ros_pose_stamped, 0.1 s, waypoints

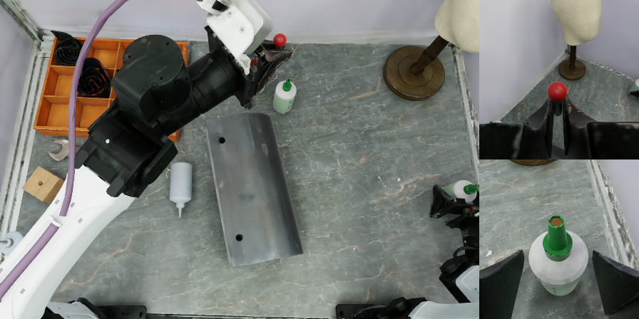R 281 -499 56, 98 -9 -18, -9 -100 -1, 78. L 399 -54 442, 58 -81 -1, -81 -58 -3, 9. Camera 116 2 866, 29 0 -96, -1 -100 0
right_pose: {position: {x: 0.2811, y: -0.4986, z: 0.0563}, orientation: {x: 0.766, y: -0.038, z: 0.641, w: 0.026}}
right_gripper: {position: 0.0777}
left_pose: {position: {x: 0.3991, y: -0.0540, z: 0.4418}, orientation: {x: 0.628, y: -0.335, z: 0.629, w: 0.314}}
left_gripper: {position: 0.0086}

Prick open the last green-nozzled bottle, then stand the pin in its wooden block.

right_pose: {position: {x: 0.2810, y: -0.4996, z: 0.0589}, orientation: {x: 0.761, y: -0.039, z: 0.647, w: 0.028}}
right_gripper: {position: 0.0783}
left_pose: {position: {x: 0.3987, y: -0.0537, z: 0.4428}, orientation: {x: 0.630, y: -0.331, z: 0.629, w: 0.313}}
left_gripper: {position: 0.0000}
